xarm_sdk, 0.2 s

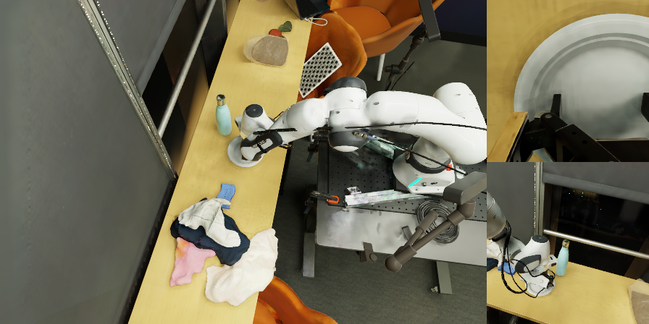R 648 -105 5, 8 -2 -100, 8 100 -1, 80. Camera 520 635 1394, 9 -44 -89, -99 -17 -1
arm.set_servo_cartesian([647.7, -105.2, 5.1, -179.3, 4.9, 175.6])
arm.set_gripper_position(768)

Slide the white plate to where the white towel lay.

arm.set_servo_cartesian([624.3, -165.3, -3.9, -179.9, 5.0, 176.3])
